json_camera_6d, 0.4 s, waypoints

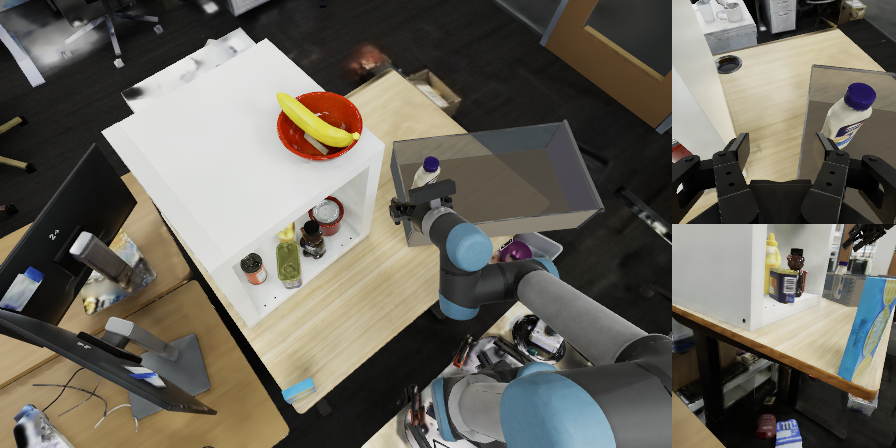R 172 -58 1027, -24 -36 90, 95 -27 14, 57. Camera 1106, 0 -45 -89
{"arm": {"position": [0.172, -0.058, 1.027], "rotation": [-0.194, -0.892, -0.408, 0.952, -0.272, 0.140], "gripper": 0.057}}

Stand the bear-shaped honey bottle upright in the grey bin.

{"arm": {"position": [0.036, 0.016, 0.961], "rotation": [-0.303, -0.867, -0.396, 0.892, -0.405, 0.203], "gripper": 0.058}}
